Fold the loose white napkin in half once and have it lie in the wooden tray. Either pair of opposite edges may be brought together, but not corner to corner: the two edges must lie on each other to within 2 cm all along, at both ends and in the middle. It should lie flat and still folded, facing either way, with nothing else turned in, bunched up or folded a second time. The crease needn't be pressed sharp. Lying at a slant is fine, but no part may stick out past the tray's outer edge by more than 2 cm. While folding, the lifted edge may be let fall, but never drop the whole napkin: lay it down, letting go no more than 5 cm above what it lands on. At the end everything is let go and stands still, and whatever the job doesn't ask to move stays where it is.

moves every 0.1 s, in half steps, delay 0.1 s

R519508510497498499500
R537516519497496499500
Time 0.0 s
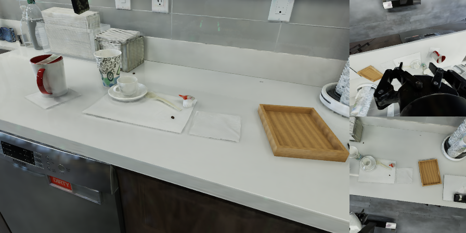C531 R457512350497595531416481550087e376442246

R572534539495490498500
R604548556494486497500
R625560570491484496500
R634566578489484497500
R636572582489482497500
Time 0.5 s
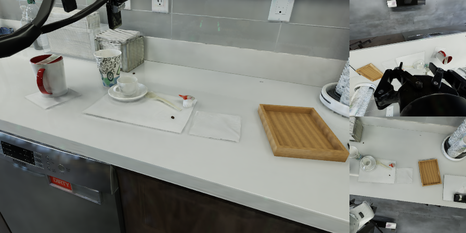C531 R471520356496596526413484546087e384442260

R634572583491482496500
R633576581491482496500
R631578578491482496500
R630582574491480496500
R628584571489480497500
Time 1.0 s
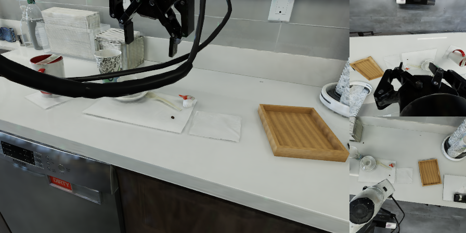C531 R493535369497598520408489538087e399449286

R623590566489480497500
R618594565488480499500
R610600562490480498500
R605604562491480500500
R596612558491482500500
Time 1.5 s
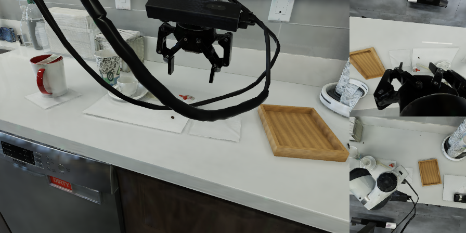C531 R512554378499599512405495529087e414465305

R591616556494484501500
R575608548496488502500
R561598542499492503500
R545576533502494504500
R533556528503494505500
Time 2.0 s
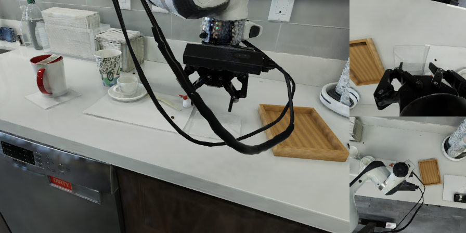C531 R525576385500600508403498525087e426485314

R523532522505496504500
R514518518505496504500
R507504512505496504500
R503498510505496504500
R499494507503496505500
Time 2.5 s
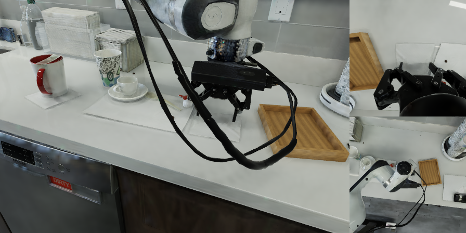C531 R528581387500600508403498524087e430493315

R498494505503496505500
R498494505503496505500
R498496505503498505500
R500498504503498505500
hold
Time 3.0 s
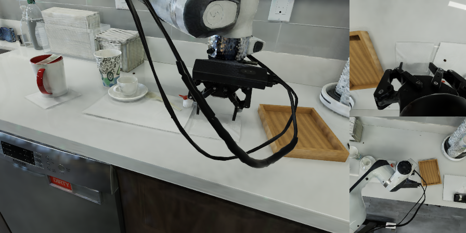C531 R527581387498600508403496523087e431494315

hold
hold
hold
hold
hold
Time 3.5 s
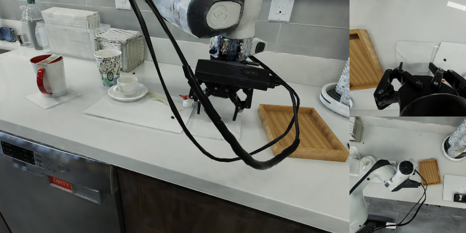C531 R528581388497600509403495523087e432495315

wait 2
R496508497500502500500
R496520497500504500500
R495532496500506500500
R495540496499508498500
R498536496501508497500
R500532500501510497500
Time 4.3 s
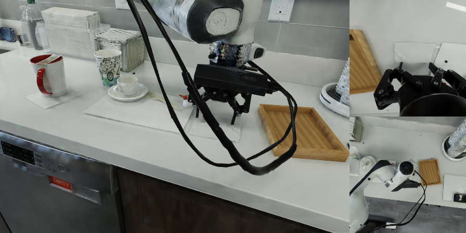C531 R527585387496600509403494523087e432496315

R499530503501510497500
R499526503501510497500
R498526501500510496500
R497526499500508496500
R495528498500508496500
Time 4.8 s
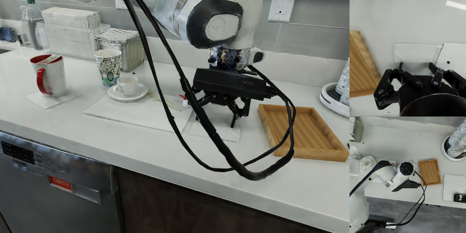C531 R527586388496600509403494525087e432497315

R494528497501508497500
R491528496500506496500
R490528494499506494500
R488526490498506492500
R485526490496506493500
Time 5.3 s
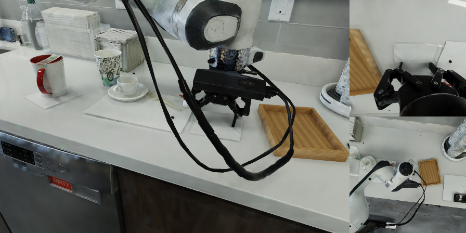C531 R528586388499599510403496525088e431496315

R484524486494506494492
R483524484494506492492
R480524483494506492489
R475528484494506492500
R475526482493506495490
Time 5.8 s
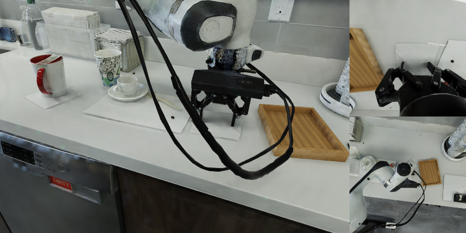C531 R529585389503599511403500525075e430494316

R474528480493506495494
R474528477492506497480
R478532475493506499486
R480532475494506501460
R482538471492506502460
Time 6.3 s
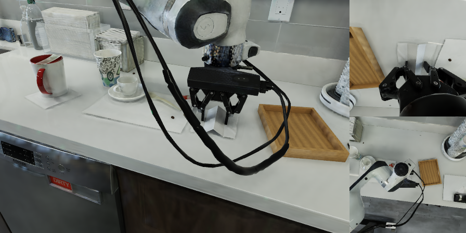C531 R528584390503599511403501525054e428492316

R483538473492506502460
R482542471492506502466
R482544471492506502476
R484546470492506502486
R500500500500500500500
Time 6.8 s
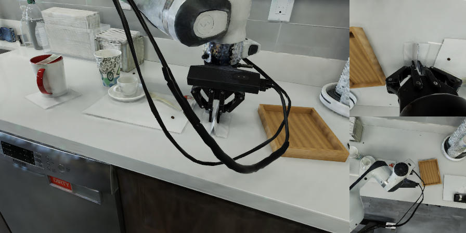C531 R528583390504599512403501525012e428492316

hold
hold
hold
hold
hold
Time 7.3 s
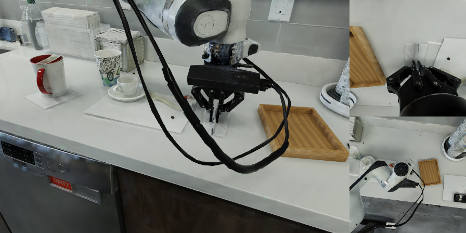C531 R528583390503599512403500525012e428492316

R500502496
R500502496
R500502496
R500502496
R500502496
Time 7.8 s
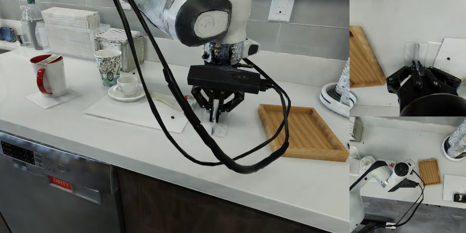C531 R528583390503599512403500525012e428492316

hold
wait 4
R501488497504504500500
R499474498511508499500
R500474500511508499500
R495474503511506499500
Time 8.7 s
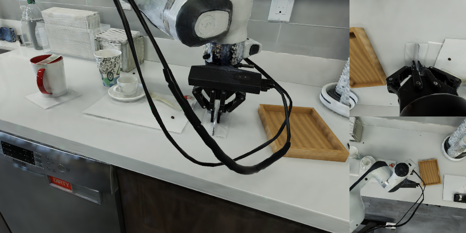C531 R529583389504599513404501526012e428491315

R490476507509504500488
R489480510507504501488
R489482510507504501490
R491484509507504501500
R491486509507502501500
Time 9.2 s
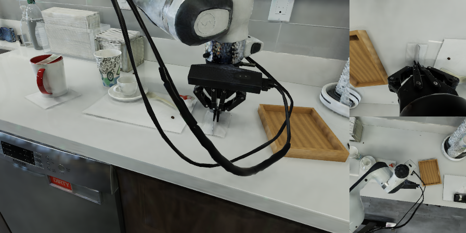C531 R529581389505599514404501528003e428489315

R492488506
R496494505
hold
hold
R503504501
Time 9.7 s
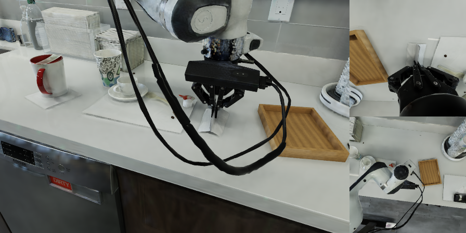C531 R527579390504599517404499529003e427487314

R506482499
R508462498
R528430494497496486497
R547406486492494472497
R574404477487490457497
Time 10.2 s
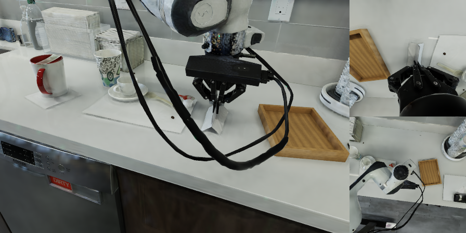C531 R530572390509598518404503529003e426485314

R587414472485488449497
R599440466483488446497
R607460462482488444497
R615478460481486442497
R618488463480486441497
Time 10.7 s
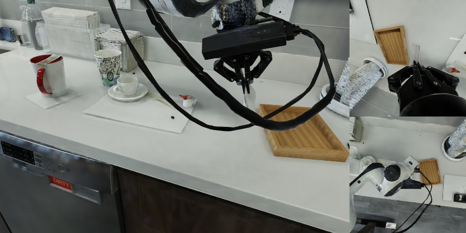C531 R549559385540590514410537523003e423482315

R623502467480486441497
R625514470478486441497
R626528477477486440497
R624536482479486439497
R610544494481488442497
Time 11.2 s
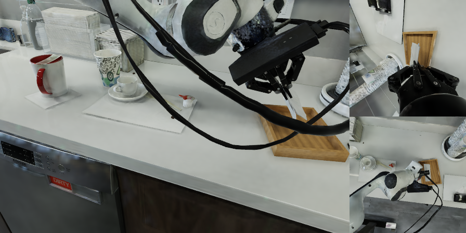C531 R570559376569571510428568514003e426491317

R597550508484488448497
R575550522486490460497
R558550533490490472497
R541540539492492481497
R532530540495492487497
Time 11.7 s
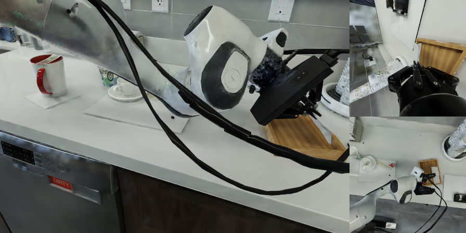C531 R583567371583556508444582508003e430506320

R515520537495494491497
R503516535496494493497
R486518534497494495497
R473522535498494496497
R462528531496496497497
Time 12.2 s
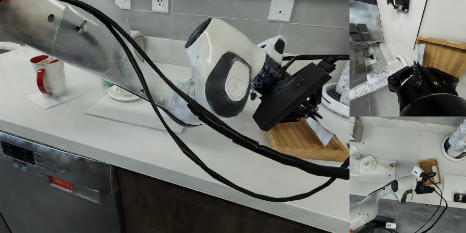C531 R584568373584553509446584507003e431510320

R455530526
R455530522495498503497
R456528519497498506497
R459526517499498514497
R461524516500498521497
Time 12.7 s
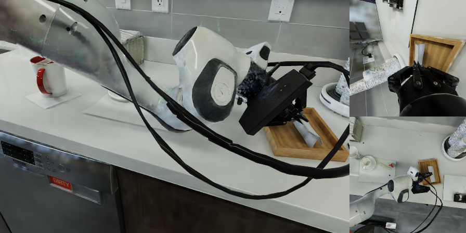C531 R578573375584554509445583506003e428508323

R466524518500498530497
R470530516498496535497
R476530515495496530497
R481530515493496522497
R485530515492496515497
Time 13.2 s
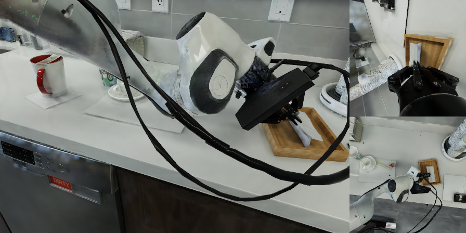C531 R574573375576564511435576510003e429502320

R489530513492494511497
R490530512491494509497
R492528511491496509497
R497520508494496506497
R506500508
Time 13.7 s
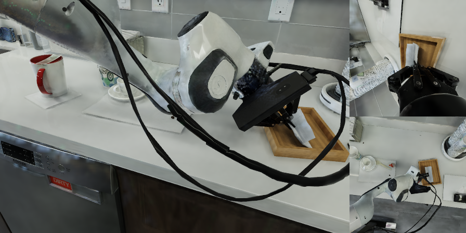C531 R572578376572568510431572507003e429501319

R510490506
R511490503
R506496503
R502502504
R501504502
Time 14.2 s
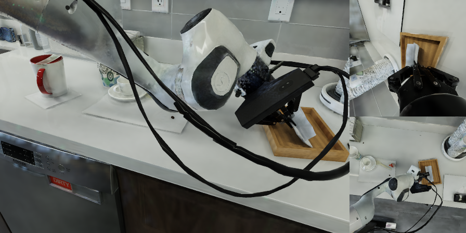C531 R573576377573568511431573506003e430501319

R501506502
R501504502
hold
hold
hold
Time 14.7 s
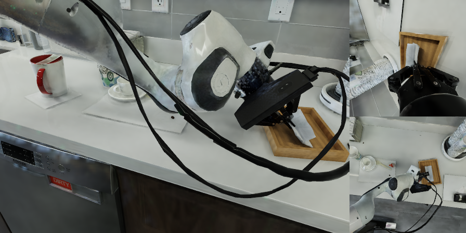C531 R573577377573568511431572505003e430502319

hold
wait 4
R499498498499502498517
R499498498499502498517
R497500499500502500516
R495500503502502499506
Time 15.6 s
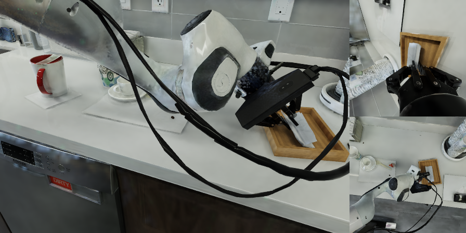C531 R573577377573568511432573505020e430502319

R488496502502502499509
R481492503500500500510
R471478502500500500523
R461468498501500502515
R447444494501502502533
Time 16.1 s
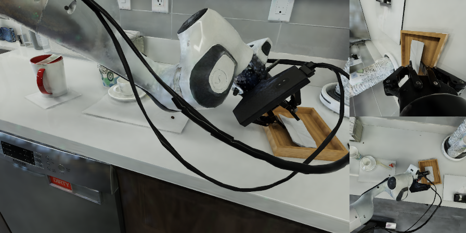C531 R572575379574566511433574505041e428500320

R435424492502502504523
R428408488501502506540
R425402486501502506535
R431416480500502509526
R436432477498502510517
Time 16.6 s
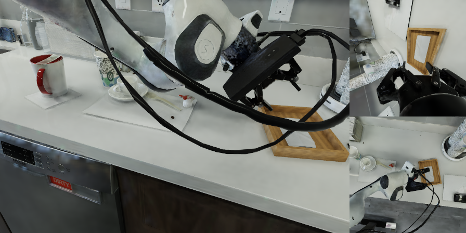C531 R565558381576564512435576506080e421491321

R444456475498502510507
R453472475498502510500
R461490478498502510500
R466500479496502509500
R472504481496500509500
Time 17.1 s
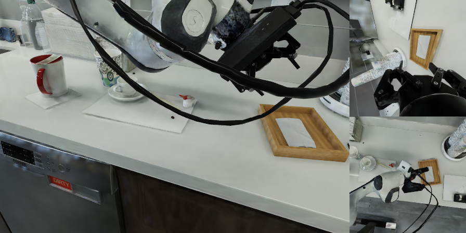C531 R561551381575565512435575507087e416483320

R475504482497500508500
R475502484497500508500
R475500484497500508500
R477500487499500507500
R481500494501500506500
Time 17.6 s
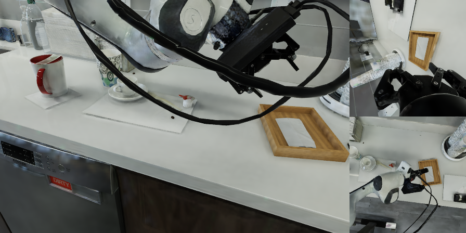C531 R560552379574566510433574506087e415481320

R486502499
R494502501
hold
R504502500
R507502501
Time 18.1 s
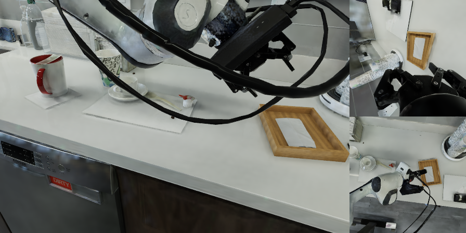C531 R557552378573568511431572507087e414479319

R507500501
R507500501
R507500501
R507500501
R505500502
R506500503
R505500504
R505500504
R505500504
R505500504
R505498504
R505500504
R504500503
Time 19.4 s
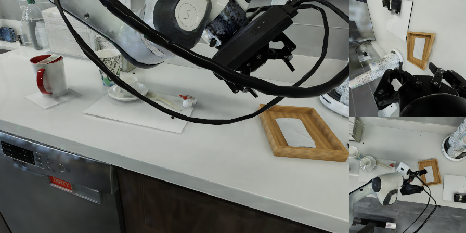C531 R558551378573568511432573506087e414479318

R504502503
hold
hold
hold
hold
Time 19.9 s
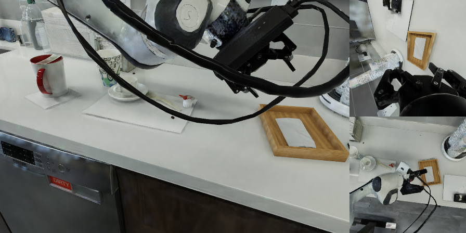C531 R558552378573567511432573506087e415479319

hold
hold
hold
hold
hold
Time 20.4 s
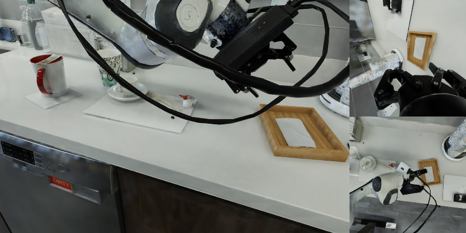C531 R558552379573567511432573506087e415480319

hold
hold
hold
hold
hold
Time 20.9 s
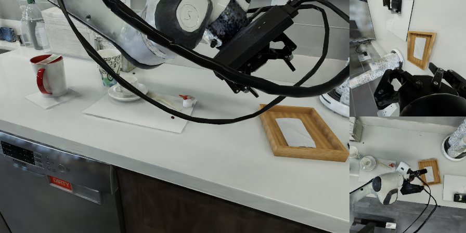C531 R558552379573567511432573506087e415480319

hold
hold
hold
hold
hold
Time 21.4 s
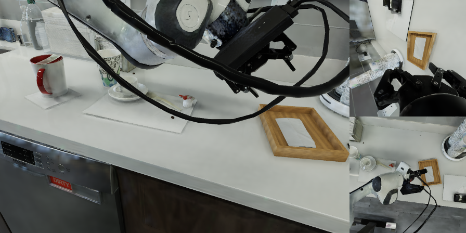C531 R558552379573567511432573506087e415480319

done
